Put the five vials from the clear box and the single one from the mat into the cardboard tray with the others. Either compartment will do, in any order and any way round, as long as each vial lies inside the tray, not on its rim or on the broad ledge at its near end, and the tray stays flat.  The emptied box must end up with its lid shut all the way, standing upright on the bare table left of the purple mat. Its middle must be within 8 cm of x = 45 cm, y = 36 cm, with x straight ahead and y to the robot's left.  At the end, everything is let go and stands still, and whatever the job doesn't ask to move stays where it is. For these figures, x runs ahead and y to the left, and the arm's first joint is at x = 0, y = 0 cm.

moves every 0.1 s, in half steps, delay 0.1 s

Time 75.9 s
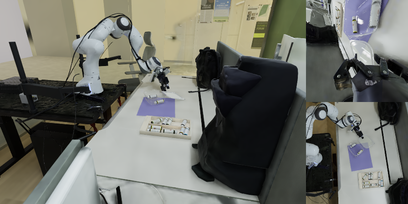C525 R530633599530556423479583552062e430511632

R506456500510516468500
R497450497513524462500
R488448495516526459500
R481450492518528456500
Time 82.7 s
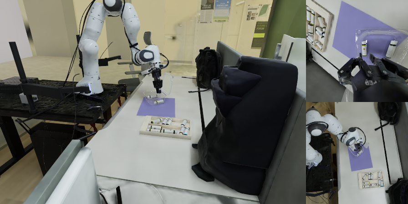C525 R512623563514595471463532587031e432474587

R501486502502494506500
R500486506501496504500
R500486508501496504500
R500486506
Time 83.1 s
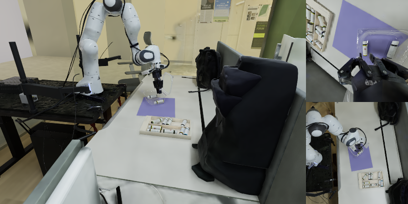C525 R512623563513595472462531587031e432474586

R499486504
R498490501
R498494499
hold
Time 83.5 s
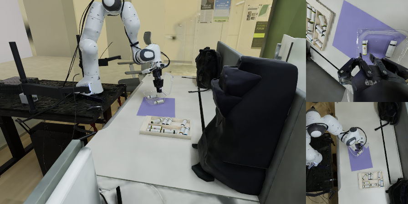C525 R512622563513595472460530586031e431473585

R498502501
R496504501
R496504501
R498504501
R498504499
R498504501
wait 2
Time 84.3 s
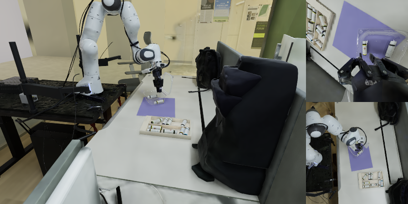C525 R512621563512595472460530586031e431473585

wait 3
R510528497500492500500
R519554493500484500500
R522570490502484499500
R525578485499486498500
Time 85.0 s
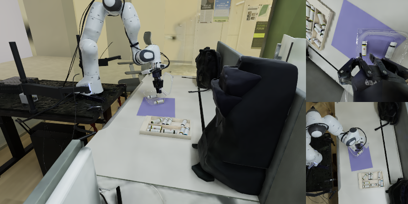C525 R512624563513596473457530585031e433475585

R529574486499492498500
R530566490499494498500
R530552494
R524540496
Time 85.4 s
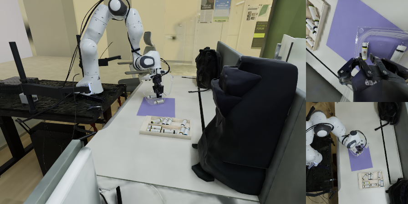C525 R513634561513596474454529584031e440481587

R518532497
R513524501
R507522504
R507516504
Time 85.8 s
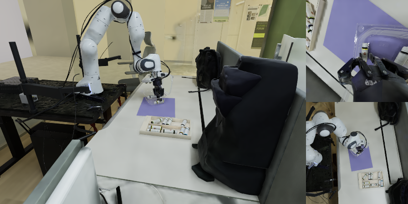C525 R513639561513596474453529583031e444485588

R506512509
R503510512
R502508514
R503508512
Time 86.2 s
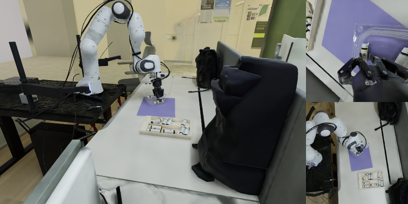C525 R513640562513596474452529583031e445486588

R502506508
R503504503
R504502501
R504502501
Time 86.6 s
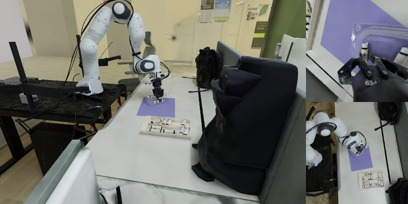C525 R512641563513596474452529583031e445486589

R504502501
R502502501499502496469
R502502499499502498469
R500502500499502498472
R500502500500500500478
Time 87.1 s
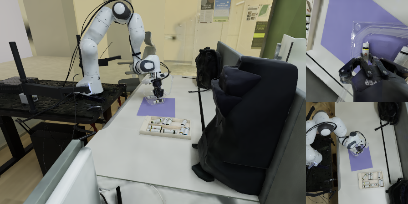C525 R513641563515595474453530583022e445486590

R500502500500500500478
R498502501500500500478
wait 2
R490474503
R481446505
R480418509502504501490
R480392511504510501490
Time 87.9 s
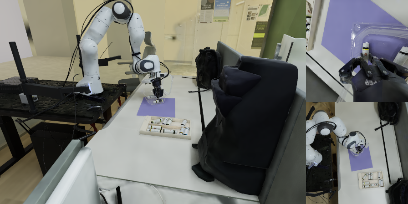C525 R513639563515595474453530583022e443485590

R485380498507516502490
R485378483509518504490
R490404455512520505490
R495430433512516505490
